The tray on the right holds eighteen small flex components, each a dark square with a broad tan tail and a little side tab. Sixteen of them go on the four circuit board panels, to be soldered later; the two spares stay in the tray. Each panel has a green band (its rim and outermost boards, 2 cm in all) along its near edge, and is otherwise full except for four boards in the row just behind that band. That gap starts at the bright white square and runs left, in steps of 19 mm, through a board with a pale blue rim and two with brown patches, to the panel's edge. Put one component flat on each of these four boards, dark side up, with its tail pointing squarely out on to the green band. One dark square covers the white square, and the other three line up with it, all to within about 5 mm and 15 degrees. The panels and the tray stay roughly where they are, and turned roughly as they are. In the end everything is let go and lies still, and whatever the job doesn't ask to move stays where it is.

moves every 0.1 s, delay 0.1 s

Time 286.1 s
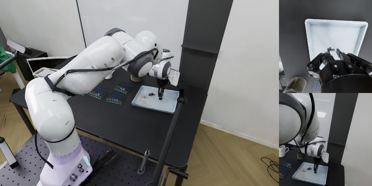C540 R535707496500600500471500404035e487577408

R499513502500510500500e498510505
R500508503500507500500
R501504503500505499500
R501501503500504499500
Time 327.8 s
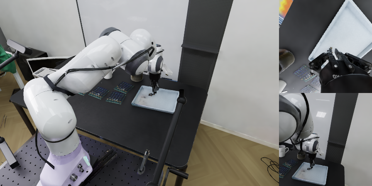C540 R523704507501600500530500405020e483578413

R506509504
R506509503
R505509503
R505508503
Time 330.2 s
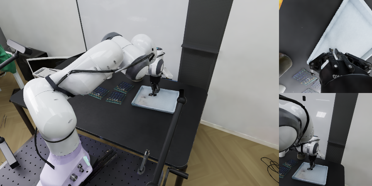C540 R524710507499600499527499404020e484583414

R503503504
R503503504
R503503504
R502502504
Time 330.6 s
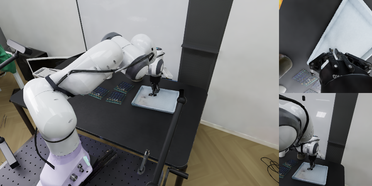C540 R524710508500600499526499403020e483584415

R501502503
R501501502
hold
R500501501500500501480
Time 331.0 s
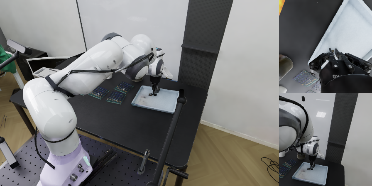C540 R524710508500600500525500403020e483584415

R500501500500500501480
R500501500500500501483
R499501498499500501491
R499501498499500501491
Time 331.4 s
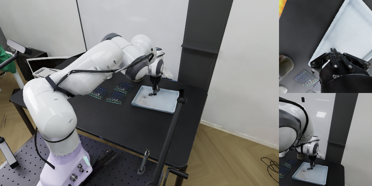C540 R525710509500600500525500403009e483584415

R499501498499500501491
hold
hold
hold
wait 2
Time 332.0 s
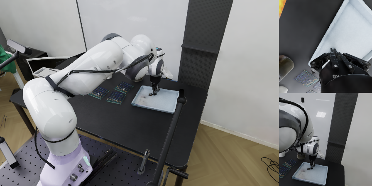C540 R525710509500600500524500403009e483584415

hold
hold
hold
hold
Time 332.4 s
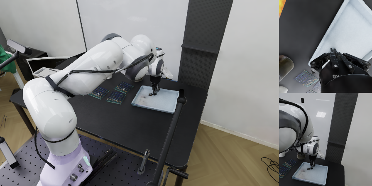C540 R525710509500600500525500403009e483585415

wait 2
R499498498
R499494498
R499487498
R499480498
R499473499
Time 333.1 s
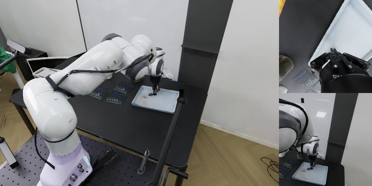C540 R525710509500600499525499403009e483584415

R498466500501501500491
R490464504501509499491
R480466505501517499491
R462472508500533499491
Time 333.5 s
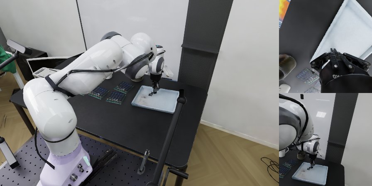C540 R524706510499600500521500402009e482582415

R447478511500546499491
R435482515499557498491
R431483517499564496491
R432483518500568495491
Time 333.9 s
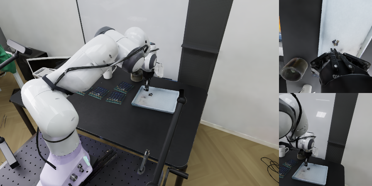C540 R508704514496600498477497403009e477578419

R455483512501550495491
R456482511502552495491
R454482513502558495491
R445483515502567495491
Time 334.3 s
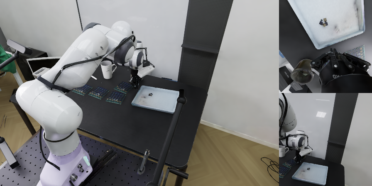C540 R489704520496600497428495430009e466574425

R435486519502571495491
R431488521502572495491
R435492520502570495491
R442496519502566495491
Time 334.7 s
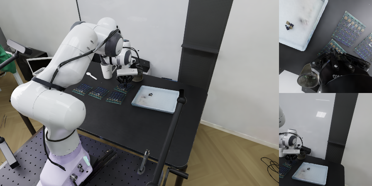C540 R468705526496600497400496492009e454573431

R458499516502554495491
R471501515503543496491
R487502513504529497491
R498502512504519497491
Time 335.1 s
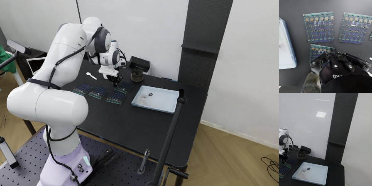C540 R451707528498600496409500542009e442573434

R505500511504511497491
R507498511504507498491
R505496512504505498491
R504496511505504498491
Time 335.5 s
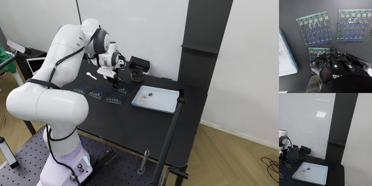C540 R451709529498600496414501551009e440575435

R503495511504503498491
R503494510504503498491
R503493510504503498491
R503492510504503498491
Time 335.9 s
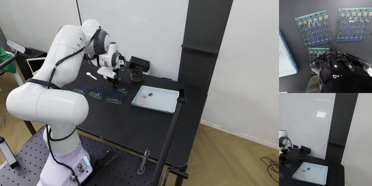C540 R451710529498600496414500551009e440576435

R503492510504503498491
R503493508503502498491
R502494504
R501496501
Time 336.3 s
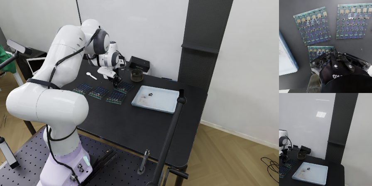C540 R452709531499600499415500553009e440576435

R500497499
R500497498
R500497498
R500497497
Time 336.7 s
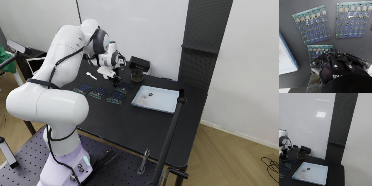C540 R452709532500600500416500554009e440576435

R500498497
R500499496
R500500496
R500500496
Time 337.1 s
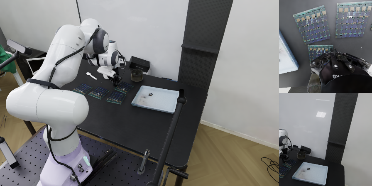C540 R452708532500600500416500554009e440575435

R500500498
hold
hold
hold
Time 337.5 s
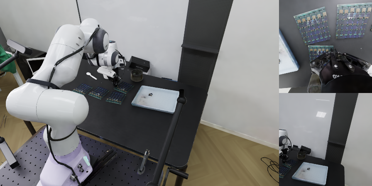C540 R452708531500600499416500554009e440575435

R500502500e501501500
R501506499e501504501
R501508499e501505501
R501508500e501505501
R501506501
R501505502
R501505503
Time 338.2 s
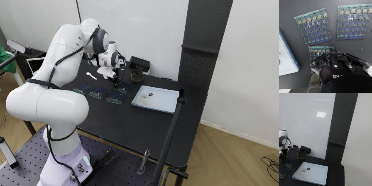C540 R452709530500600499416501554009e440575435

R501505503
R501505504
R501505504
R501505503
R501504503
R501503503
R501501503
R501500503
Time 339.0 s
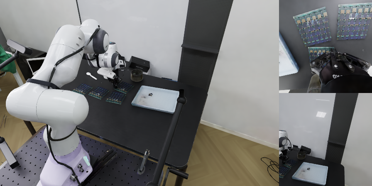C540 R452710530500600499416500554009e440575435

R501500503
R501500502
hold
hold
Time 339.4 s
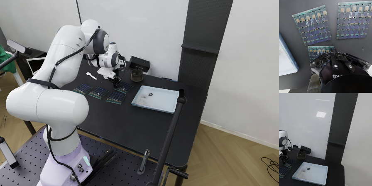C540 R452710531500600500416500554009e440576436

hold
hold
hold
R499499499500500500526
R499499499500500500526
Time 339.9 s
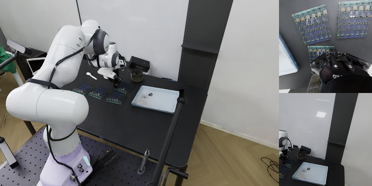C540 R452710531500600500416500554009e440576436

R499499499500500501525
R499499499500500501516
R499499499500500501506
hold
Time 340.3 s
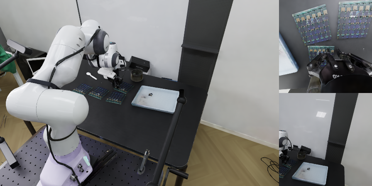C540 R453710531500600500416500554035e440576436

R498499499
R499500499
hold
hold
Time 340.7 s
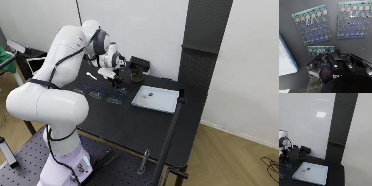C540 R452710531500600500416500553034e440576435

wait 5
R499497499
R499495499
R500487499
R500478499
R501465499
R502455497
R502450494
R503449493
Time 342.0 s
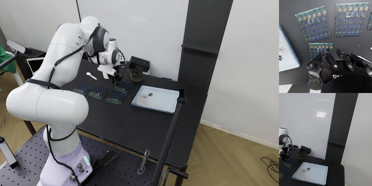C540 R453703533500600502415499553034e440572434

R502457491
R502466491
R500479491
R499489491
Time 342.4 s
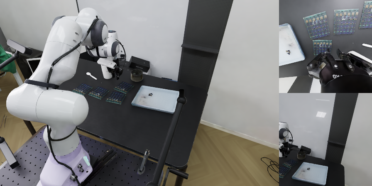C540 R454691533500600501415499553034e440564432

R498495492
R498497493
R499496495
R499495496
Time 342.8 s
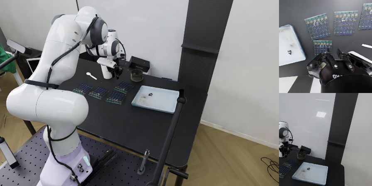C540 R454690532500600501415500553034e440563431

R499495496
R499495497
R499497498
hold
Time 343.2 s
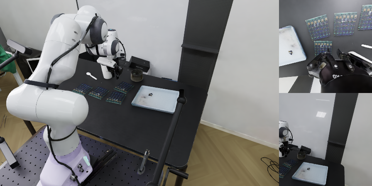C540 R454689532500600500415500553034e440562430

hold
hold
hold
hold
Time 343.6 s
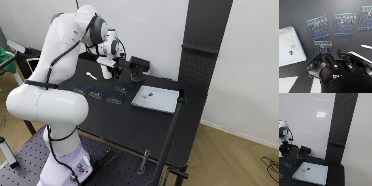C540 R454689531499600500416500554034e440562430

hold
hold
hold
hold
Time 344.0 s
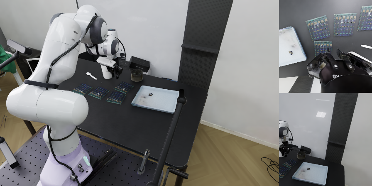C540 R454689531499600500416500554034e440562430

hold
hold
hold
hold
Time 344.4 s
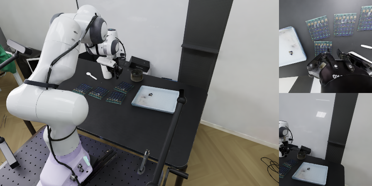C540 R454689531499600500416500554034e440562430

hold
hold
hold
hold
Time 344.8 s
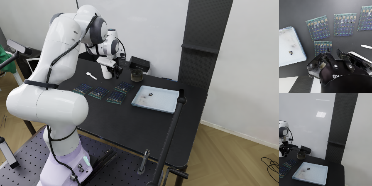C540 R454689531499600500416500554034e440562430

done
